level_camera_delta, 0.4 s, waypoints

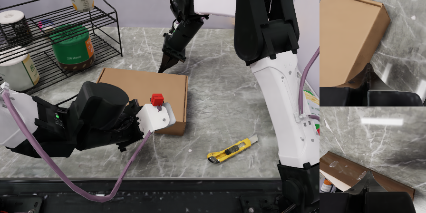R 17 459 588, -47 88 3, 87 47 -11, 0. L -30 439 333, 64 52 56, 35 45 -82, 0. Camera 495, 2 73 68, 100 -3 0

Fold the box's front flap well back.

R488507462478498508500 L507495515520510501501
